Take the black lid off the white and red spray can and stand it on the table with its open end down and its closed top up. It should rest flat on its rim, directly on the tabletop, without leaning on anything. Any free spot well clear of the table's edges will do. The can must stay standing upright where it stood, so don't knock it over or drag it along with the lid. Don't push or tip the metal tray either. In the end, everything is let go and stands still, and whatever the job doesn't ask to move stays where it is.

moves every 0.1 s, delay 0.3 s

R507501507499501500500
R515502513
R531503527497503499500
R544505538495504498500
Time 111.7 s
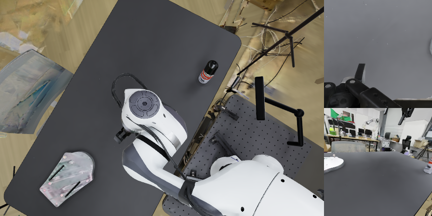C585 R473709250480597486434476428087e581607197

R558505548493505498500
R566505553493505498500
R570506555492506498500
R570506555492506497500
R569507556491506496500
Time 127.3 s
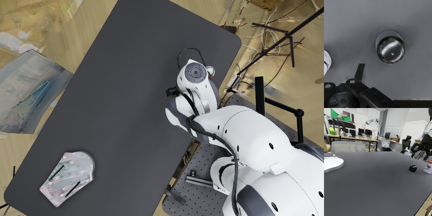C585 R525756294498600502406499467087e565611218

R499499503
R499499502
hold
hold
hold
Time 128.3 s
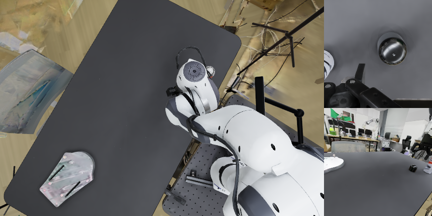C585 R525756294500600501405500467087e565611218

hold
hold
hold
hold
hold
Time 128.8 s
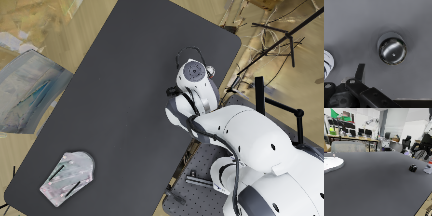C585 R525756294500600501405500467087e565611218

hold
hold
hold
hold
hold
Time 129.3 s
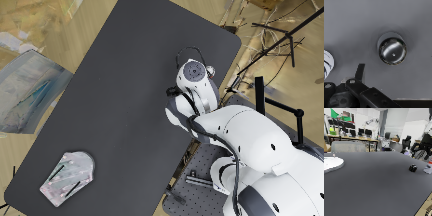C585 R525756294500600501405500467087e565611218

done
